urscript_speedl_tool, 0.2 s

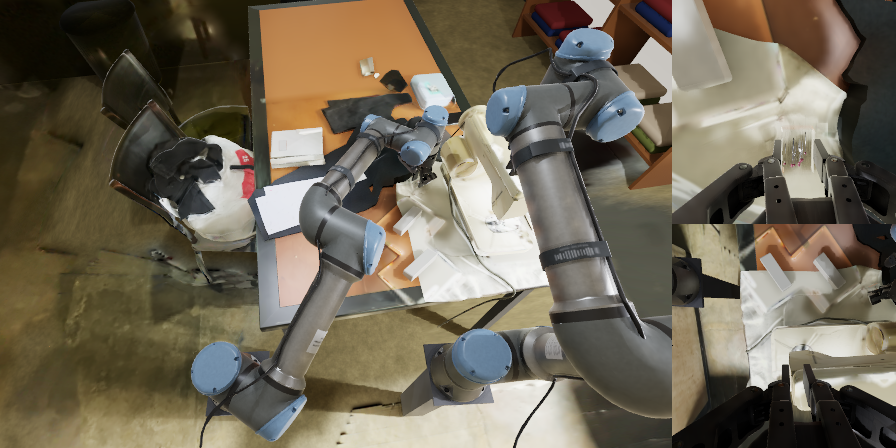R 418 654 578, -1 100 0, -11 0 99, 15. L 288 1029 851, 0 100 0, -51 0 86, 32. Camera 1074, -1 84 54, 100 2 0

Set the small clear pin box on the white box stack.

speedl(in_tool([0.000, 0.000, 0.000, 0.00, 0.00, 0.00]), a=5) # right
rq_move(209) # right
speedl(in_tool([0.003, 0.000, -0.023, 0.00, 0.00, 0.00]), a=5) # left
rq_move(209) # left
